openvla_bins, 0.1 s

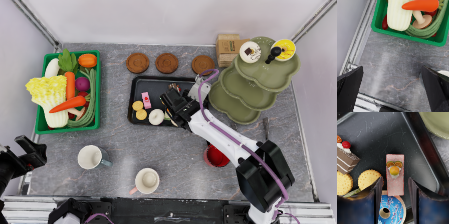R 94 -18 766, 36 -33 87, 85 50 -16, 42. L -419 116 532, -27 -51 82, 94 -31 11, 92. Camera 766, 0 -31 -95

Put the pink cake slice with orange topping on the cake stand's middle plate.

128 128 128 128 128 128 112 128 128 128 128 128 128 254
